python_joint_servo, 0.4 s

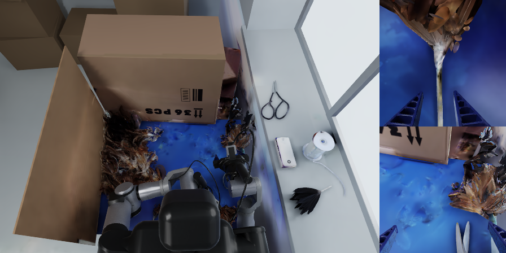R joints -11 -7 -6 -139 -13 87 -94, 439 -221 194, 81 11 -57, 16 -99 3, 103. L joints -57 18 -61 -98 60 82 134, 227 -102 38, -18 -32 -93, -82 58 -4, 37. Camera -28 -31 1312, 49 -1 -87, -4 -100 -1
right.servo_j([-0.189, -0.130, -0.107, -2.431, -0.234, 1.522, -1.635])
right.gripper.move(0.103)
left.servo_j([-0.996, 0.313, -1.071, -1.702, 1.049, 1.424, 2.331])
left.gripper.move(0.037)

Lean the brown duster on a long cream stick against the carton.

left.servo_j([-1.000, 0.302, -1.114, -1.665, 1.041, 1.380, 2.330])
left.gripper.move(0.036)
